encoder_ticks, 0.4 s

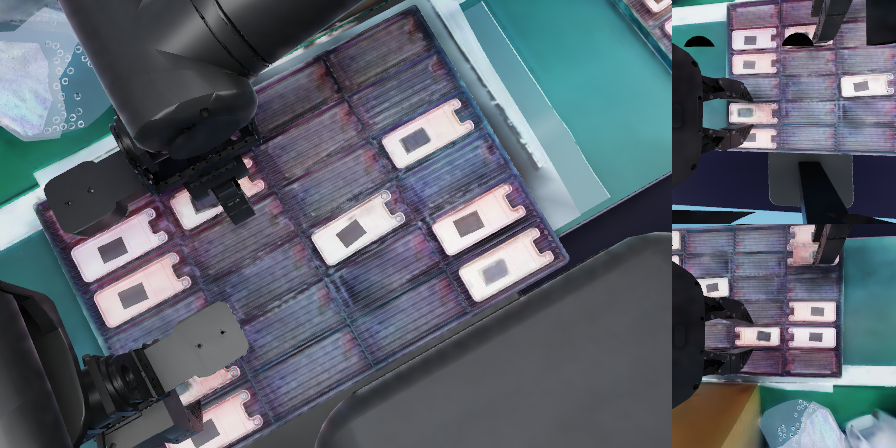R joints -98 -3 107 -92 -95 70 1, 353 62 41, 1 1 -100, 100 0 1, 49. L joints -107 62 -118 -153 84 77 6, 184 210 41, 0 1 -100, -100 2 0, 43. Camera 154 35 755, 14 -8 -99, -49 -87 0
928,2015,3269,1003,968,2847,2063,49,833,2755,703,306,3007,2928,2120,43

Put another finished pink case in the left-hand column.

934,2025,3272,1016,975,2843,2069,49,817,2763,671,302,2974,2915,2101,32
